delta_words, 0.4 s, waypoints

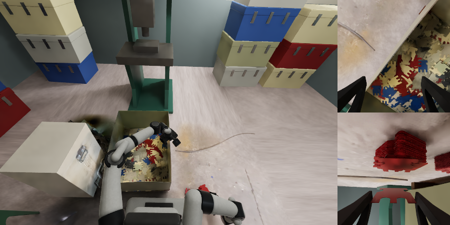R 359 1257 281, -25 65 72, -94 1 -33, 53. L 36 856 522, 17 98 -5, -77 10 -64, 69. Camera 1349, 2 72 69, 100 -3 0

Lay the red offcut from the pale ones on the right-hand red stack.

R left 4 down 18 near 2 tipaway 0 close 10 L right 0 open 1
